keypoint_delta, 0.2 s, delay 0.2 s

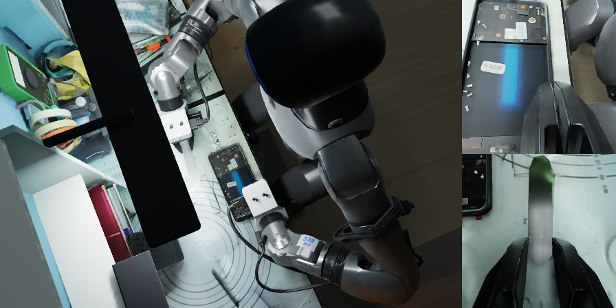R -98 868 199, 21 71 -67, -95 -1 -30, 18. L 55 865 116, -22 62 75, 91 -15 39, 2. Camera 879, 0 98 21, 100 0 0

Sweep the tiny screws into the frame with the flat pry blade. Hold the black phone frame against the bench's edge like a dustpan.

R500500500514501504485501496 L501502499512497505487502494
